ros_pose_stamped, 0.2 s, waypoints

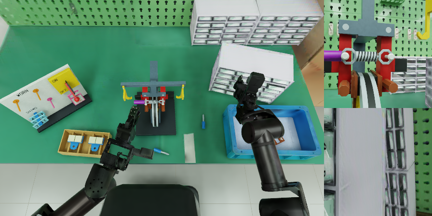R 660 -380 204, 91 -23 -35, -24 -97 1, 25. L 481 96 228, 95 -30 0, 0 0 -100, 34. Camera 138 -19 990, 43 1 -90, 2 -100 0
right_pose: {position: {x: 0.6597, y: -0.3795, z: 0.2037}, orientation: {x: 0.816, y: -0.098, z: 0.565, w: 0.072}}
right_gripper: {position: 0.0253}
left_pose: {position: {x: 0.4815, y: 0.0961, z: 0.2281}, orientation: {x: -0.418, y: 0.572, z: -0.569, w: 0.418}}
left_gripper: {position: 0.0339}

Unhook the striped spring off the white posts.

right_pose: {position: {x: 0.6617, y: -0.3785, z: 0.2076}, orientation: {x: 0.814, y: -0.097, z: 0.569, w: 0.070}}
right_gripper: {position: 0.0258}
left_pose: {position: {x: 0.5074, y: 0.0913, z: 0.2297}, orientation: {x: -0.420, y: 0.571, z: -0.567, w: 0.420}}
left_gripper: {position: 0.0337}
